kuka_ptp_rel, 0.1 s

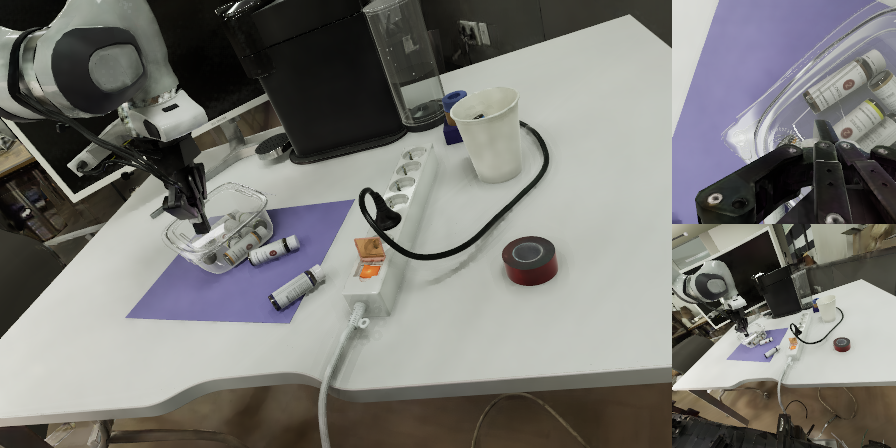R joints -13 29 15 -126 11 150 69, 540 53 75, -5 20 -98, 98 21 0, 0. Camera 35 -421 374, 76 39 -52, 21 -90 -38

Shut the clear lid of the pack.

PTP_REL {A1 -1.51, A2 -1.27, A3 0.69, A4 0.10, A5 0.79, A6 -1.88, A7 -1.61}
GRIP(40.0)
